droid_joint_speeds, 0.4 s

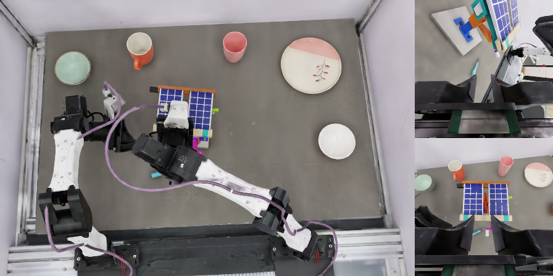R joints 62 122 130 -65 55 52, 342 56 262, 85 -12 -51, -14 -99 -1, 40. L joints 4 103 81 -64 60 30, 323 191 164, 9 -86 -50, -52 -47 71, 36. Camera -14 -11 1441, 26 -1 -97, -5 -100 0

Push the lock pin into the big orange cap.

[0.15, -0.14, -0.19, -0.21, -0.02, 0.30, 0.54, -0.05, -0.23, -0.33, 0.22, -0.14, 0.29, 0.57]
